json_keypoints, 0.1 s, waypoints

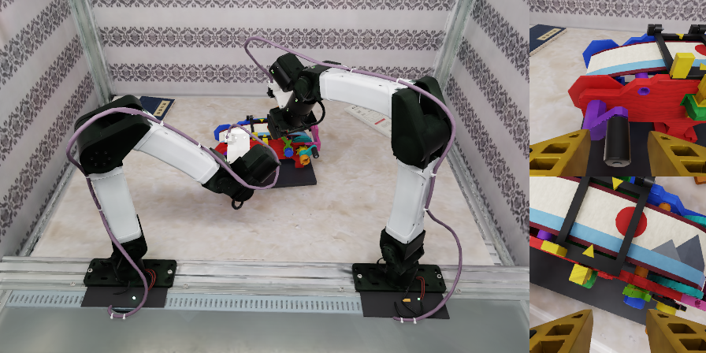R 323 -45 169, 43 23 -87, 47 -88 0, 34. L 273 75 119, 93 13 -33, 13 -99 0, 36. Camera -534 -14 820, 73 2 -69, 2 -100 0
{"right": {"points": [271.5, -72.5, 273.7, 310.4, -20.8, 169.1, 335.9, -68.8, 168.9]}, "left": {"points": [160.5, 60.1, 159.0, 276.3, 47.5, 118.8, 268.8, 103.0, 119.0]}}

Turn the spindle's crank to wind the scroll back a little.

{"right": {"points": [271.3, -72.9, 273.2, 311.0, -21.5, 168.8, 335.9, -69.2, 168.6]}, "left": {"points": [162.6, 64.4, 154.2, 277.9, 50.4, 112.8, 270.9, 106.1, 112.7]}}
